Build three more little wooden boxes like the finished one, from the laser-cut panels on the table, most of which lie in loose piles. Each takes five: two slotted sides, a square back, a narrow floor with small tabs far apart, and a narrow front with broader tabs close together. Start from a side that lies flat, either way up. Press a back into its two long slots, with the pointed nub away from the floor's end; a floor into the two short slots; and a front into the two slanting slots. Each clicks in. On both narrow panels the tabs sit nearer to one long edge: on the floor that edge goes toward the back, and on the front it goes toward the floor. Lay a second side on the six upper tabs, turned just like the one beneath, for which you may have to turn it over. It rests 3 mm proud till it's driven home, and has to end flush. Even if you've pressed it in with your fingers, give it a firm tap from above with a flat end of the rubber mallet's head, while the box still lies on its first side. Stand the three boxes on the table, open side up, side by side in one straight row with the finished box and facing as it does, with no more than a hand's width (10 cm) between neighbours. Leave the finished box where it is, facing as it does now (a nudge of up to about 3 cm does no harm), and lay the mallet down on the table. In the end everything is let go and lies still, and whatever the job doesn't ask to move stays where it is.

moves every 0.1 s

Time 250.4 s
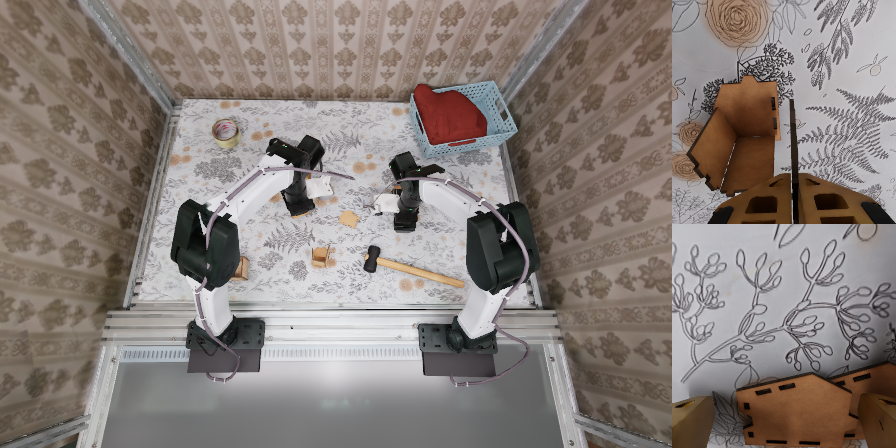C571 R554710331501600504503496600071 L478695329497600497539498408002

R500500504 L501508510
R500501503 L502507511502500498498
R500502502 L502506511503500498498
R501502501500500500500 L502505510503500498498
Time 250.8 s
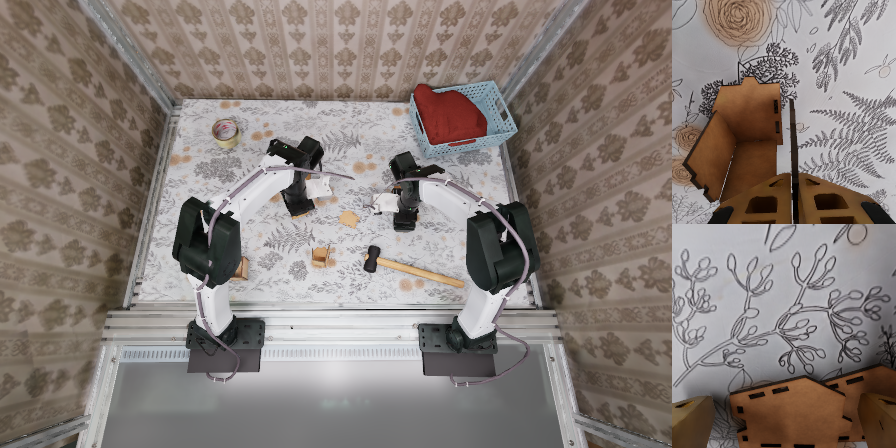C571 R553710332501600506503494600071 L478697330497600496540498408002

R501503500 L503503510503500498498
R501503499 L503503509503500498498
R501503499 L503503508503500498498
R501503499 L502502508503500498498
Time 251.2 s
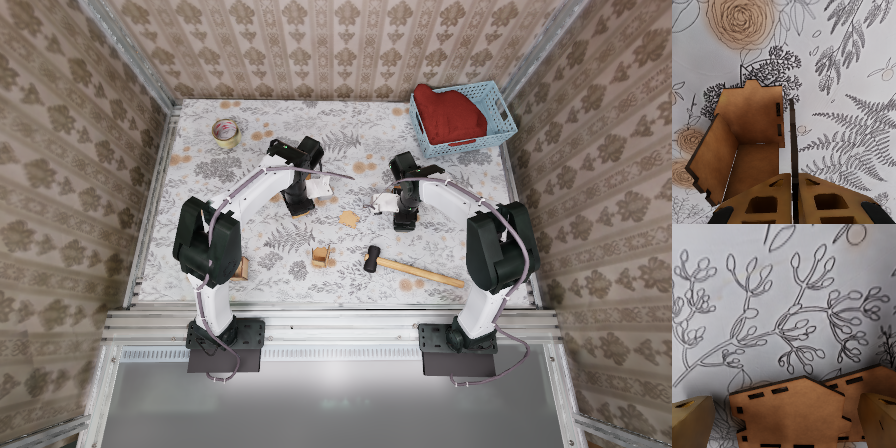C571 R553710332501600506503494600071 L478697330497600497540498408002

R501503499 L502502508503500498498
R501503499 L502501508503500498498
R501502500 L502501507
R501502500 L502501505
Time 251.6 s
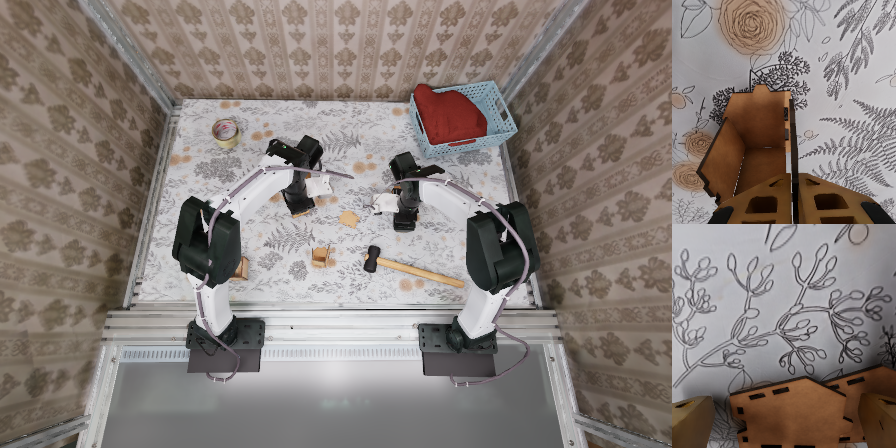C571 R553710331501600506503494600071 L478697331498600499541499409002

R501502500 L501501503
R501502500
R501502500
hold
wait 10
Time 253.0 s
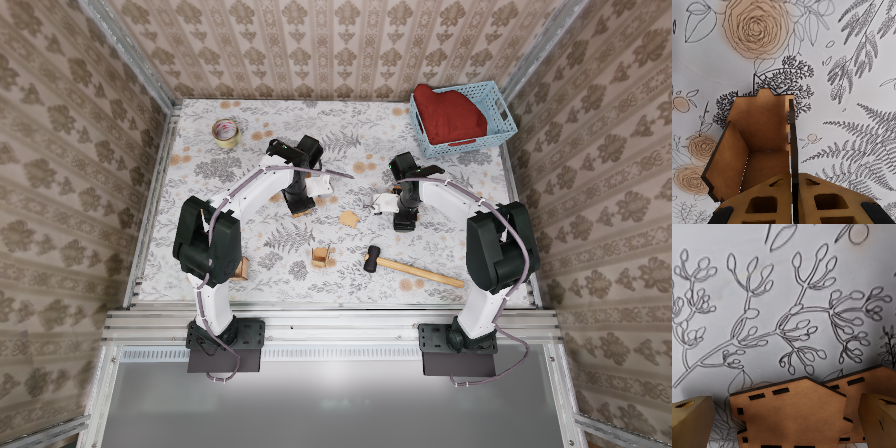C571 R553710331501600506503494600071 L478698332499600499540500408002

hold
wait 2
R500501499499500500474 L500500500
R500501499500500500474 L500501500
R501501497498500500486 L500502500
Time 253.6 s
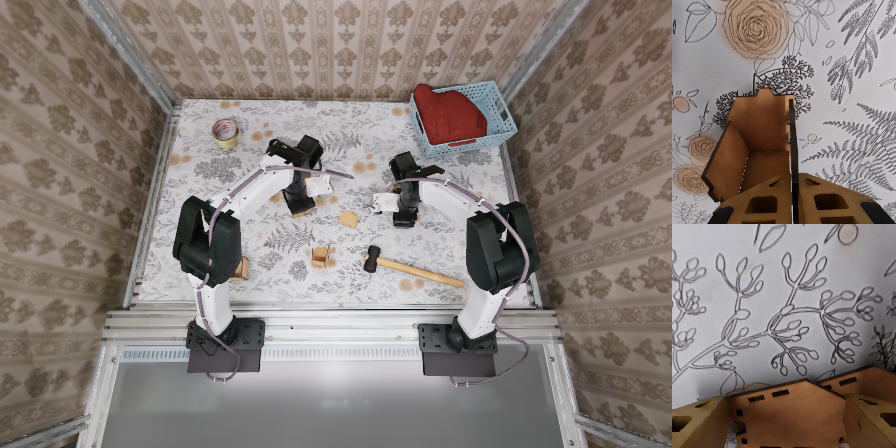C571 R554710332501600508503492600054 L478698332499600499540500408002

R501501497498500500491 L500503500
R501501497498500500491 L500503500
R500501496498500500491 L500504500
R500501496 L500504500
R500501497 L500504500
R500501497 L500504500
R500501497 L500504500
R500501497 L499504500
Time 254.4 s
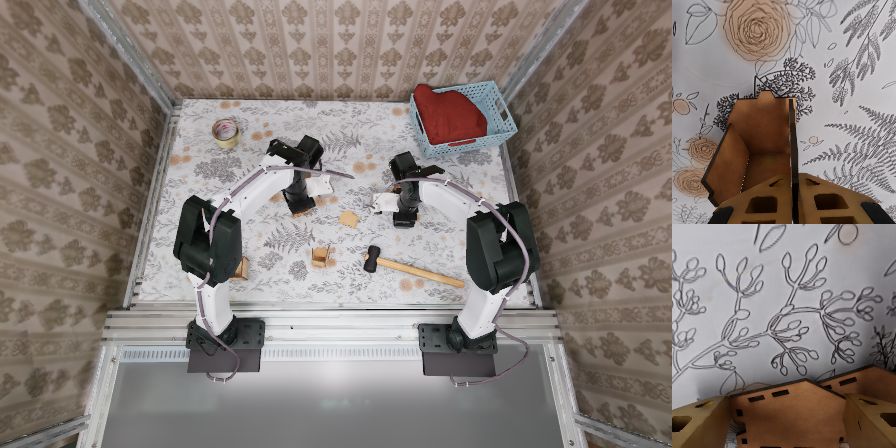C571 R554710332501600508503492600054 L478698332499600499540500408002

R500501497 L499504499
R500501497 L499503499
R500501497 L500502500
R500501497 L500501500
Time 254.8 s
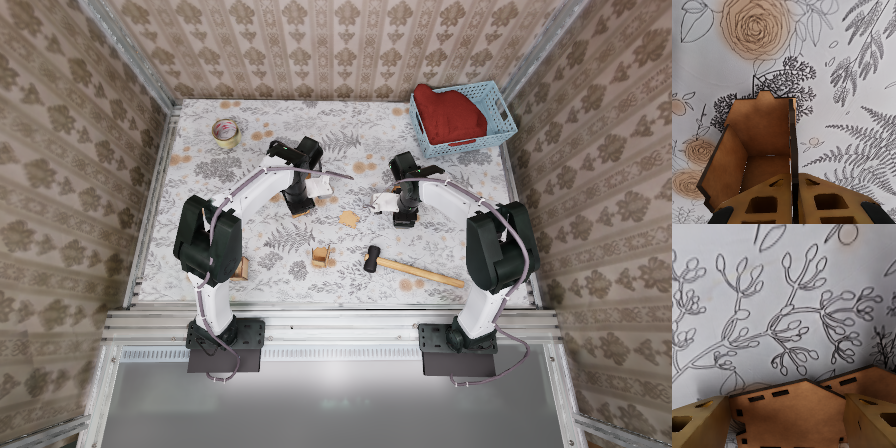C571 R554711332501600507503493600054 L478699332499600499540500409002

R500501497 L500502500
R500501497 L500502499
R500500497
R500501497
R500501497
R500501497
R500501497
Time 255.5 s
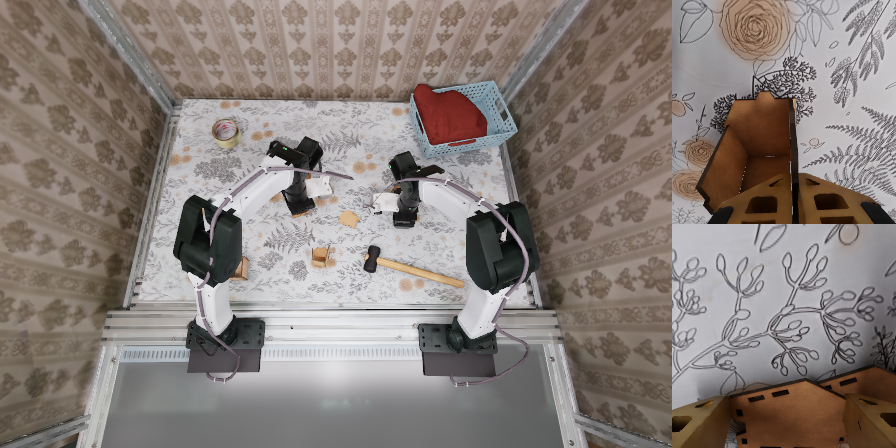C571 R554711332501600507503493600054 L478700332499600499540500408002

R500500498
R501500498
R501500498
R500501498
R500501498 L499507496499502501498
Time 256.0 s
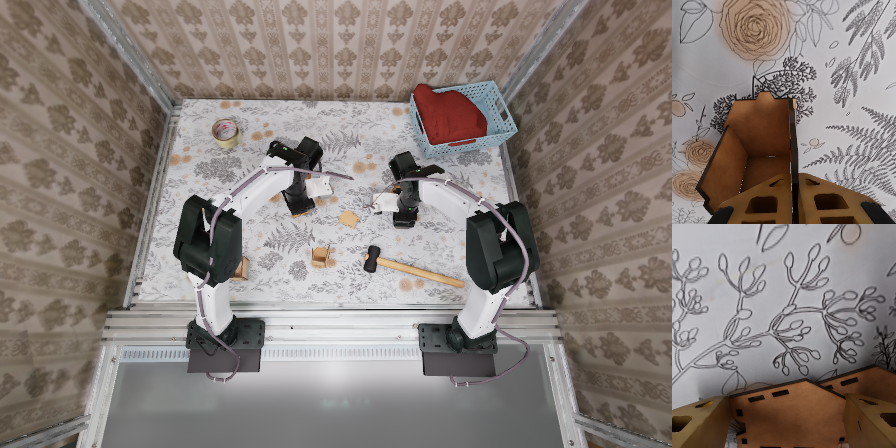C571 R554711332501600507503493600054 L478700332499600499540500408002

L498512493498503503498
L496519489495503504498
L494525485492502505498
L492533480489502506498
L490541474486502507498
L483561459478502511498
L475582442470502514498
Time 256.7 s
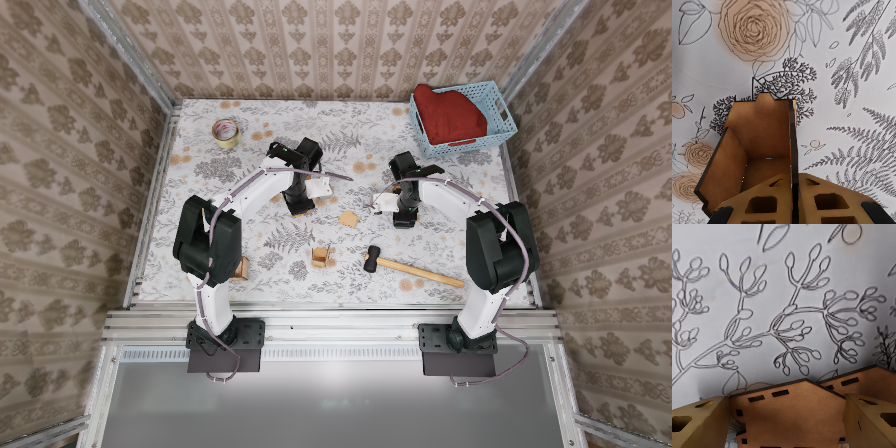C571 R554711332501600507503493600054 L478700332499600500539500408002

L475580443471502514498
L475576444472502514498
L485546466483502509498
L496516489495502504498
L499504495499502502498
L501497501502502501498
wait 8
L501499499501502501517
L501499499501502501517
L501499499501502501513
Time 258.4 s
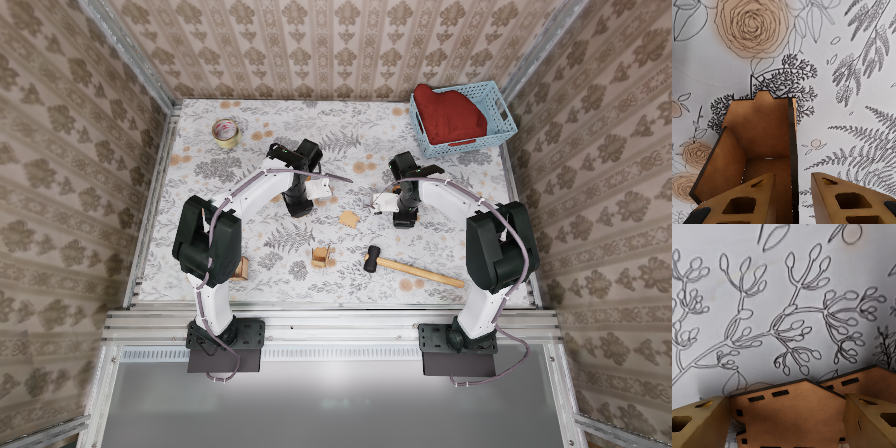C571 R554711332501600507503493600054 L477701332498600500539501408018

L502497501
L502496501
L502496500
L502496500
L502496500
L502484500
L501471500
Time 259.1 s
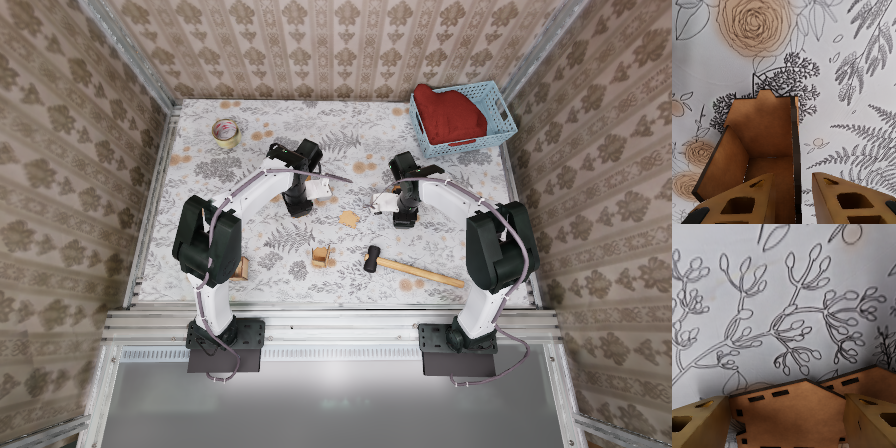C571 R554711332501600507503493600054 L477700332498600501538501408019

L501461500
L501457499
R500492499 L490457499501494495500
R500483500 L480456501502487491500
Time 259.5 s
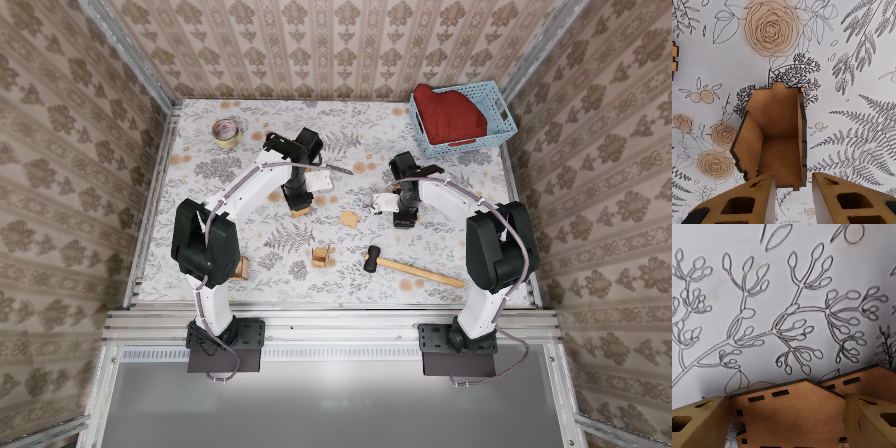C571 R554710331502600504503496600054 L477691334499600503539503408019

R489470494497505499490 L462455502505478487500
R478458494497510499490 L446455504507471484500
R452452502502511501490 L439461498508468483500
R433454503504511502490 L442466496510468482500
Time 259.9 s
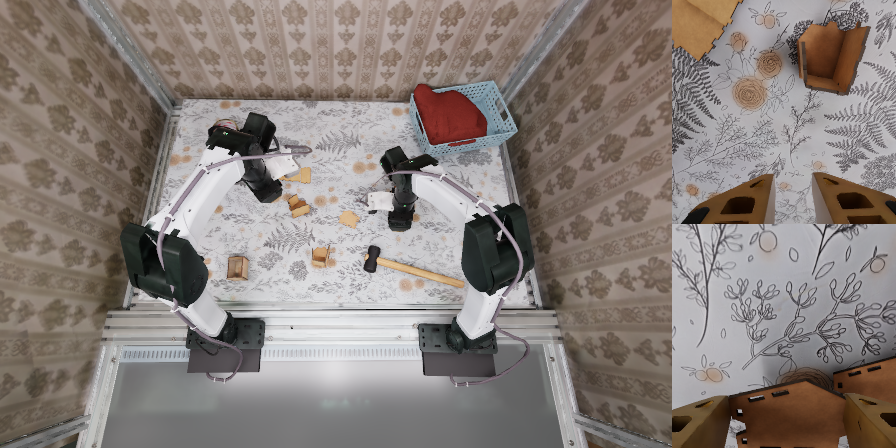C571 R549703326504600495508505600054 L461679335507599510560504420019

R423463496504511502490 L452474494510471483500
R422468491504512502490 L459478493511474484500
R426472483504513502490 L468482493510479487500
R427473480505513502490 L473485492509482489500
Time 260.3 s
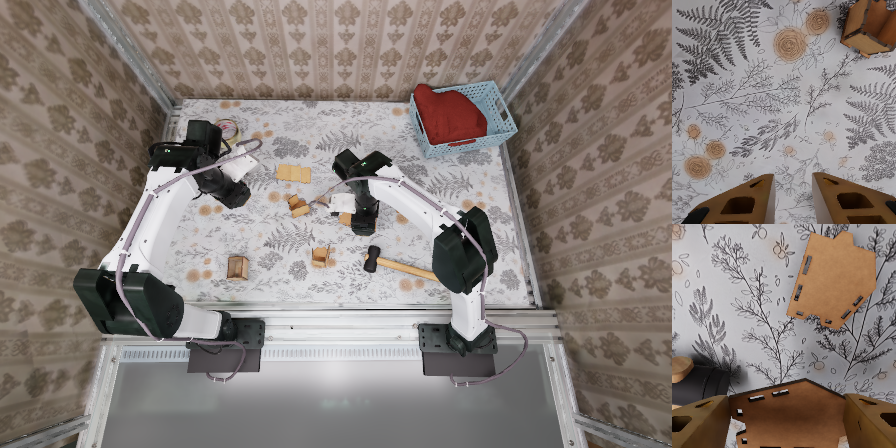C571 R524695320505600492512507599054 L443673330513597521580502440019

R431476477505512503490 L486489498507488491500
R434478475506511503490 L496493501505493493500
R443481476506510504490 L503495505504496494500
R448483478507509505490 L504496504503497494500
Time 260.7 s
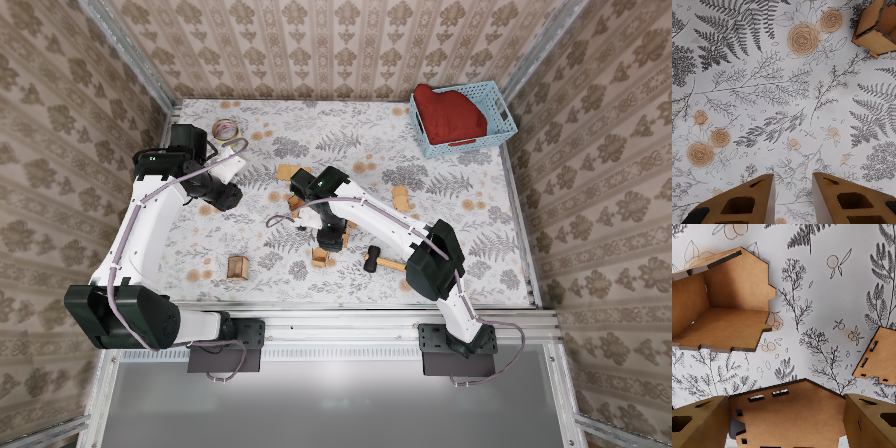C571 R503691306508599490518508598054 L439671329514596525585502447019

R456487483507507506490 L504496504503497495500
R459489488508506507490 L503496503503498495500
R467493495508504507490 L502496503503498496500
R472495500508503507490 L501496502502498497500
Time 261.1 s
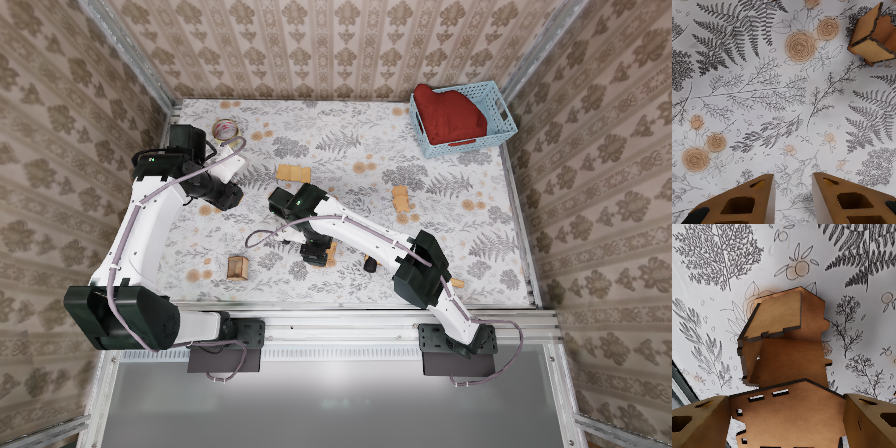C571 R495692298509599490520508598054 L439671329517595527586500448019

R478496506508502508490 L501497501
R481496511508502509490
R482496513508502509490
R481497513508502509490
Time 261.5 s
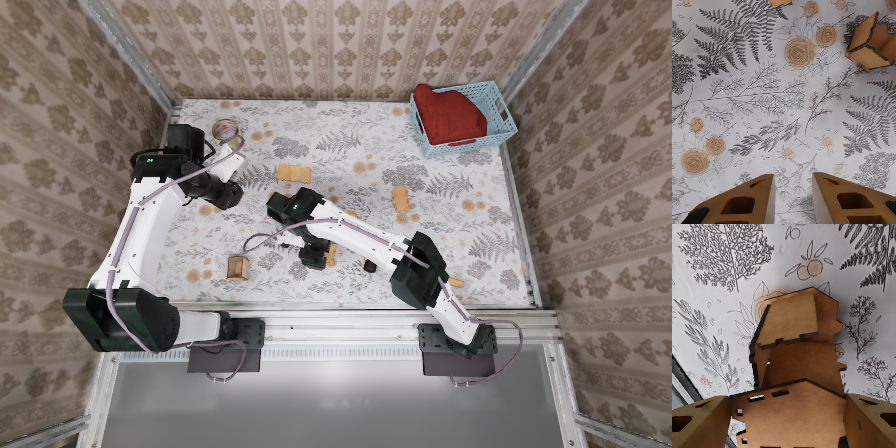C571 R495693296511599489521509597054 L440670330518594528586499449019

R480495514509501510490
R480495515509501510490
R480495515509501510490
R479494515509501510490
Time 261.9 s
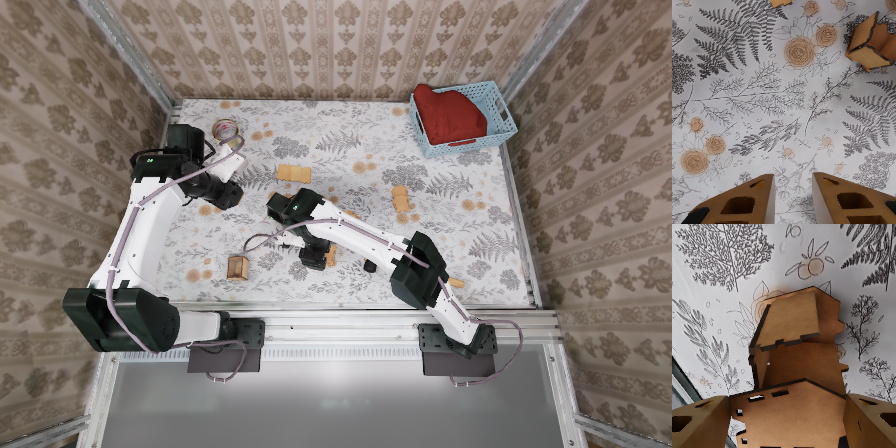C571 R495694296511599488521509597054 L440670330518594528586499449019

R479494515509501510490
R479493515509501510490
R481493514509501510490
R483493512508500508490
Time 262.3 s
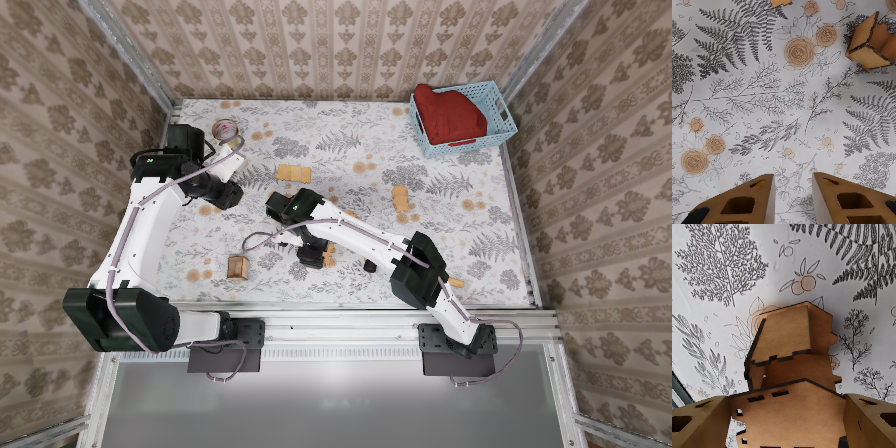C571 R493695298507599491522507597054 L440670330518594528586499449019

R487493510507500507490
R491492507505500505490
R495492506504500504490
R498492504503500502490
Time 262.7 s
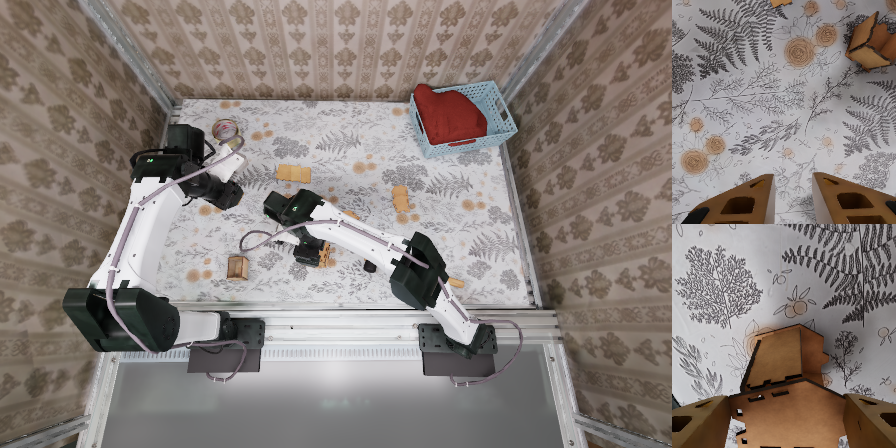C571 R490695299503600494522505597054 L440670330518594528586499449019

R500492502
R501493501
R501495500
R501497500
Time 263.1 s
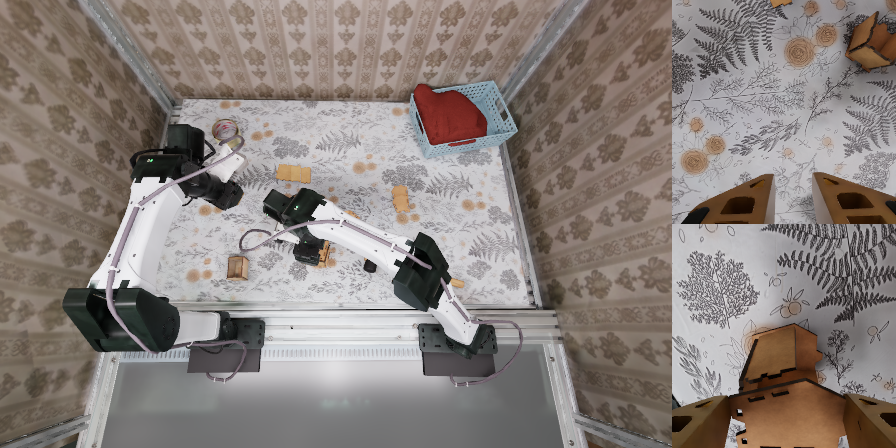C571 R490693300502600496522504598054 L440670330518594528586499449019

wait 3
R501502498
R502504498
R502506497
R502507497
R501506497500499501490
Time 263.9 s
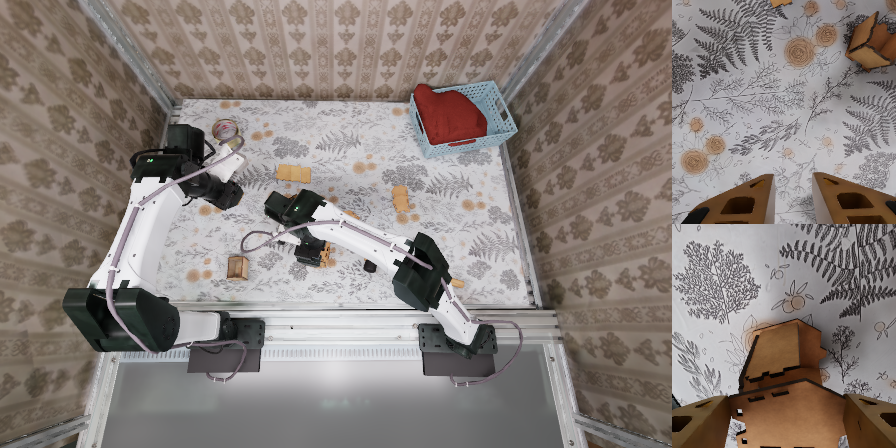C571 R491694299503600495522504597054 L440670330518594528586499449019

R499505498
R498503499
R496501500
R497501500
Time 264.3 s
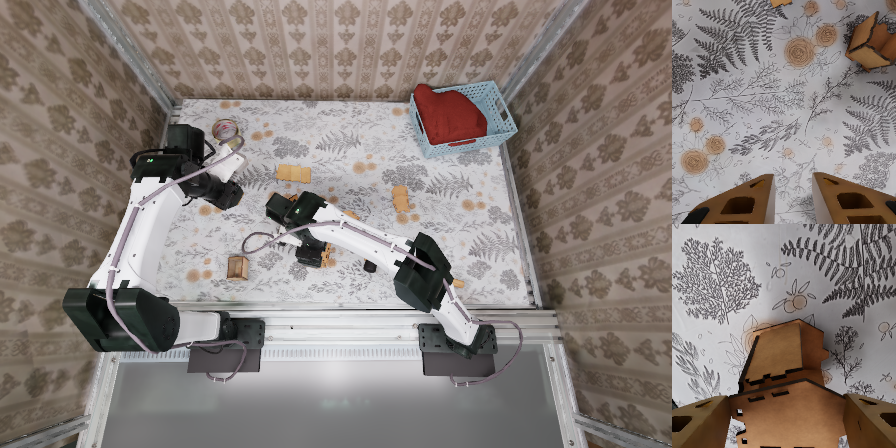C571 R491695299503600495522504598054 L440670330518594528586499449019

R498501500
R498501499
R498501499
hold
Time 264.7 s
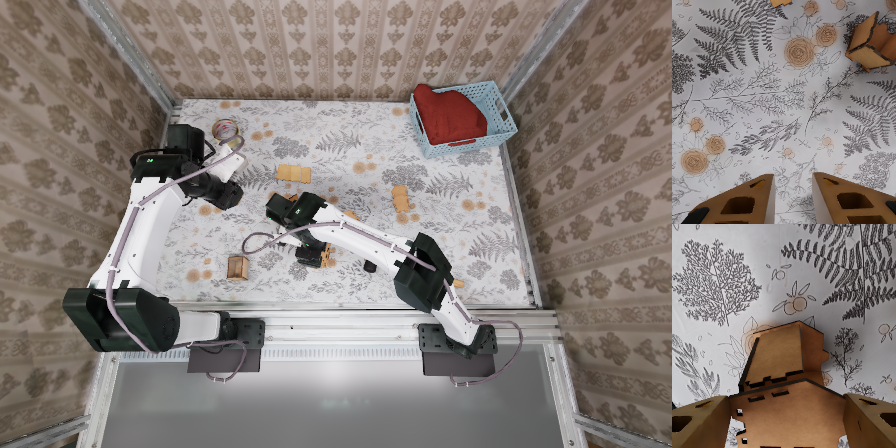C571 R491695299502600496522504598054 L440670330518594528586499449019

hold
hold
hold
hold
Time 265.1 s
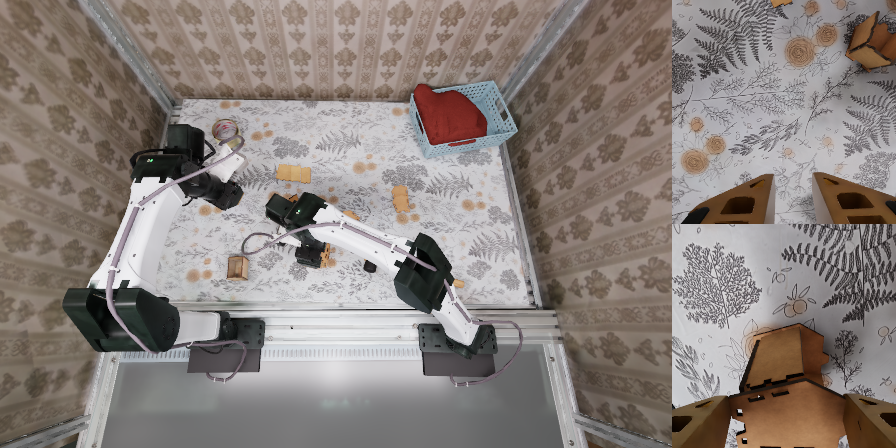C571 R490695299502600496521504598054 L440670330518594528586499449019

hold
R500501500
R500502500
R500503500
R500503500
R500503500
R500503500
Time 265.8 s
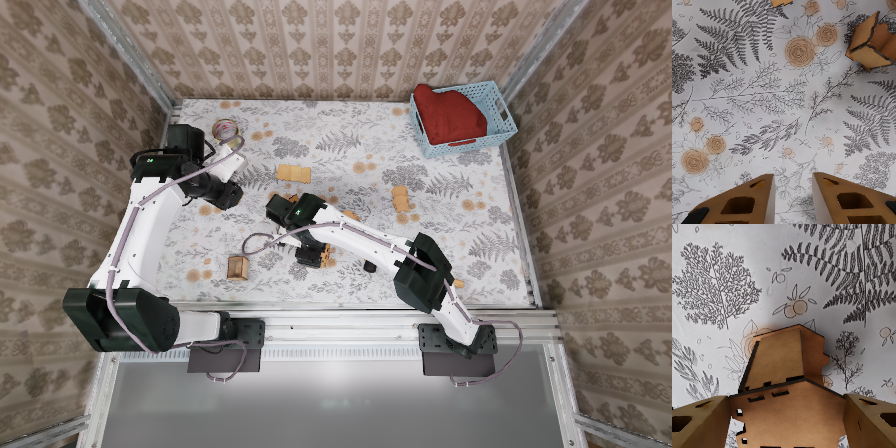C571 R491696299502600496521504598054 L440670330518594528586499449019

R500503500
hold
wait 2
R500502500
hold
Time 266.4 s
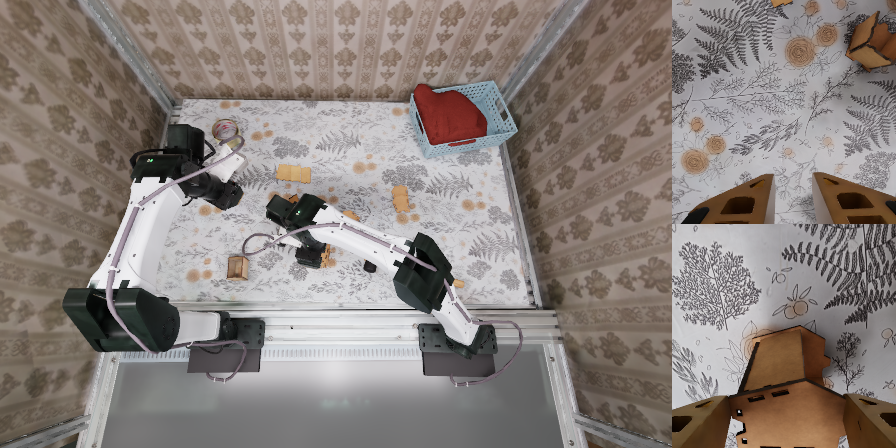C571 R491697299502600496521504598054 L440670330518594528586499449019

R500502500
R500502500
R500503500
R500503500
R500503500
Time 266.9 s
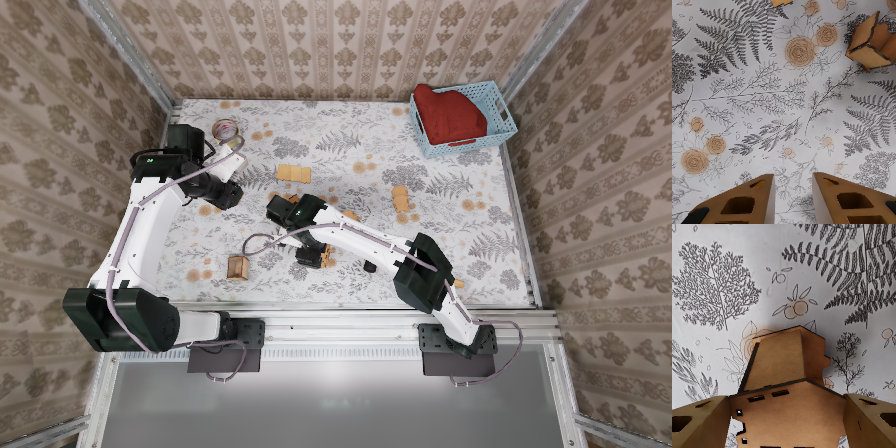C571 R491697299502600496521504598054 L440670330518594528586499449019

R500503500
R500503500
R500503500
R500503500
R500503500
R500503500
R500503500
R500503500
R500503500
R500503500
R500502500
R500502500
R500502500
R500502500
R500502500
R500502500
hold
R500502500
hold
R500502500
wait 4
R502510499498500497490
R505517497497500495490
R512538493494499490490
R519558489492499485490
R529579483488499479490
R540600477485500473490
R546593475485500475490
R553589473484500476490
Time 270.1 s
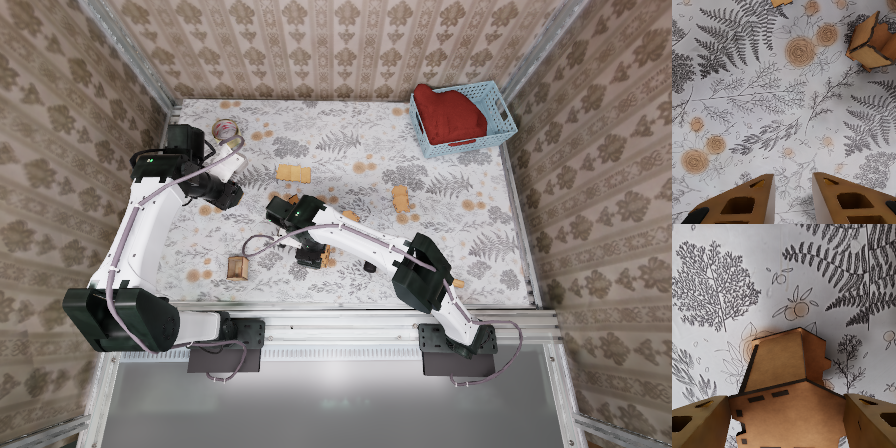C571 R491697299502600496521503598054 L440670330518594528586499449019

R500500500500500500490
R500500500500500500490
R502504500498500497490
R502504499
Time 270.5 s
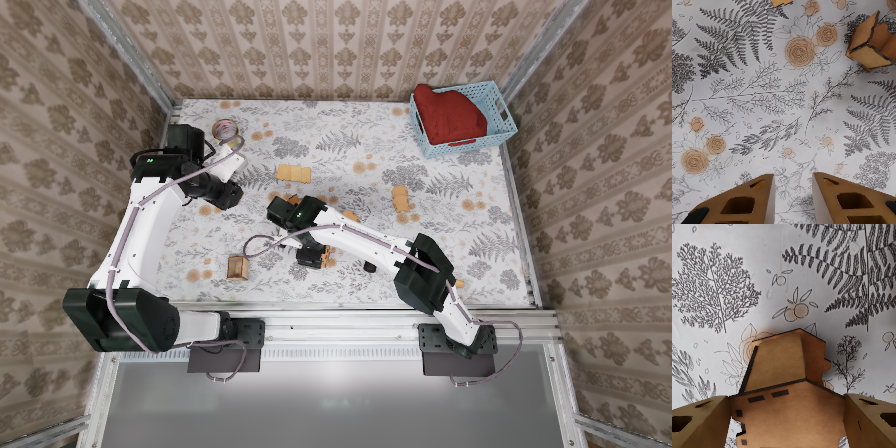C571 R491697299501600497521503598054 L440670330518594528586499449019

R502504500
R502504500499500498514
R502504500499500498510
R502504500499500498506
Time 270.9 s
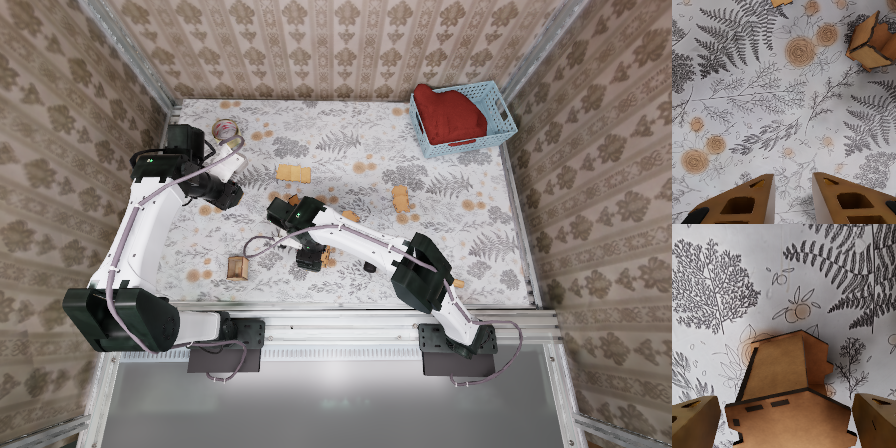C571 R491700298503600496520503598065 L440670330518594528586499449019

hold
R500494500
R500493501
R501493500
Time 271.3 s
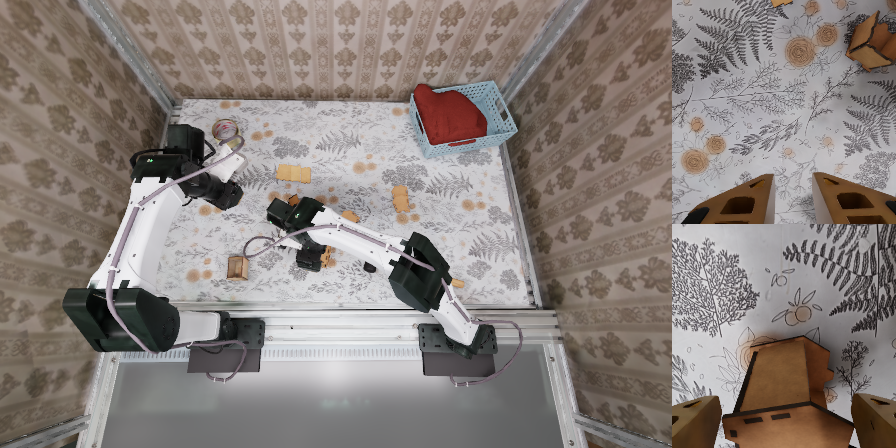C571 R491700299503600496520503598064 L440670330518594528586499449019

R501494500
R502495499
R501486500
R499478501
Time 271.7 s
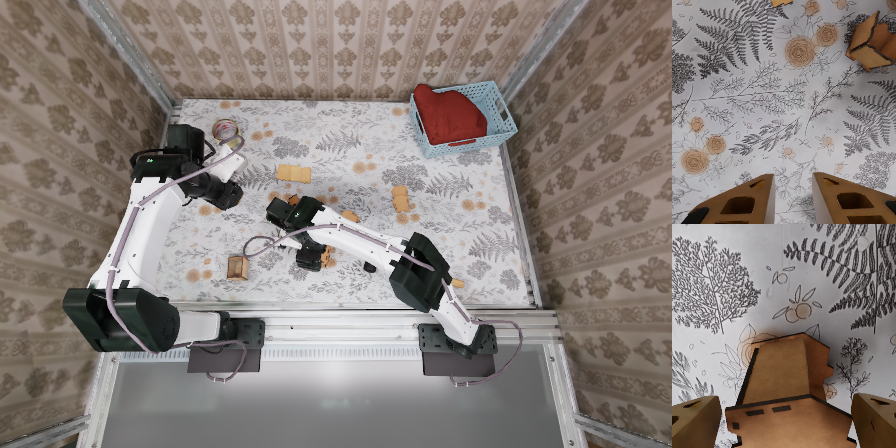C571 R490698299503600496520504598064 L440670330518594528586499449019

R504472512500483501500
R512473521500466501500
R524488534500455499504
R534501545501451499500
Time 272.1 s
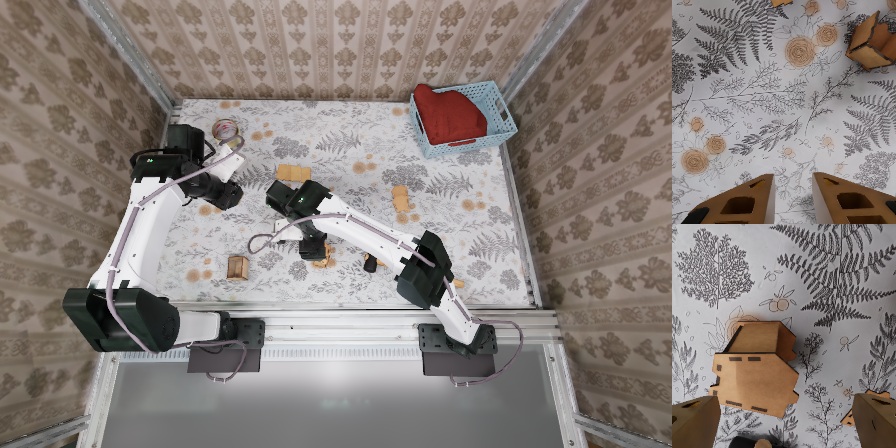C571 R490689304499600498496502600065 L440670330518594528586499449019

R539511550501450499500
R539517550502448499500
R537521545502450499500
R535524542502453499500
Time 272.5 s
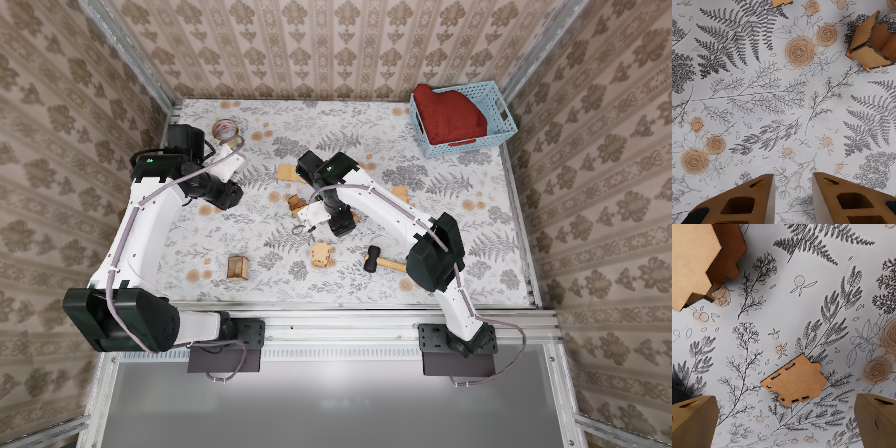C571 R505691322500600499449501586067 L440670330518594528586499449019

R531527537503460500500
R528529533503465500500
R523532522501476499500
R518530514500484499500
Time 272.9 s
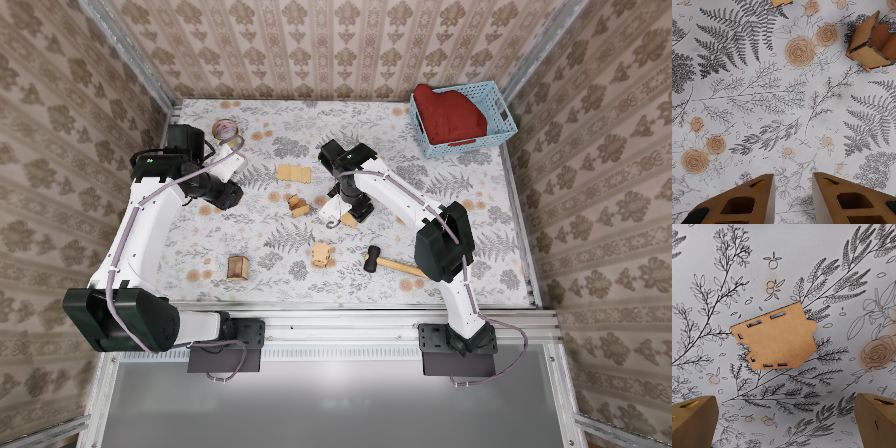C571 R514696330501600499427501569067 L440670330518594528586499449019

R510525507499491499500
R506519503499495499500
R502515503
R503514502
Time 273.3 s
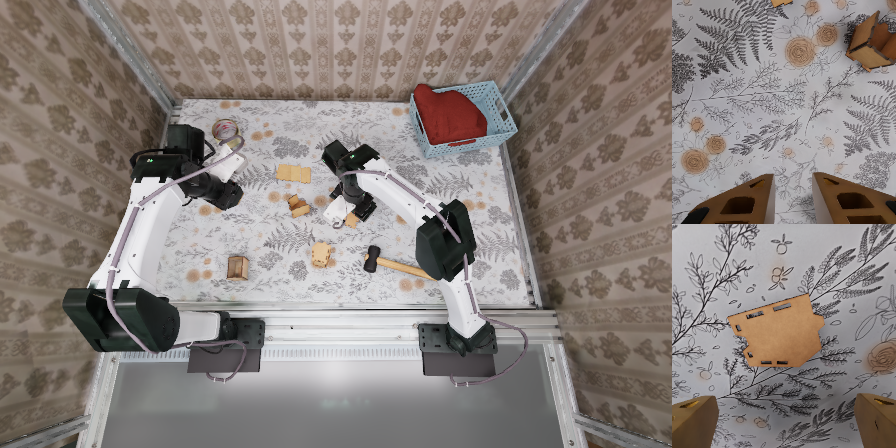C571 R516699332501600500422501563067 L440670330518594528586499449019

R503514501
R504514501
R504513500
R503510500
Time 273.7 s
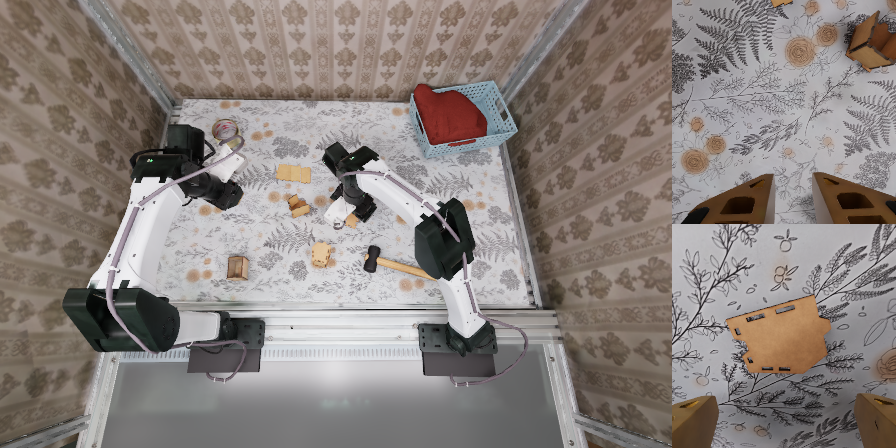C571 R516702332502600499422502563067 L440670330518594528586499449019

R501504501
hold
hold
hold
R494501496503491501500
